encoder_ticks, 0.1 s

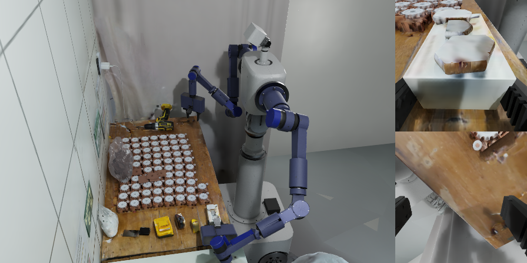R joints -86 121 84 -131 -41 130 -73, 339 -216 136, 0 1 -100, 79 -61 0, 66. L joints 74 40 -67 -57 -124 94 115, 314 537 28, 0 -94 -35, -100 1 -2, 51. Camera 515 1619 1291, -9 -82 -56, -99 11 0
1064,3427,3006,559,1577,3529,1212,66,2887,2504,1280,1399,643,3117,3354,51

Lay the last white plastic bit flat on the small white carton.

1064,3427,3006,559,1577,3529,1212,66,2885,2507,1281,1406,644,3120,3360,12
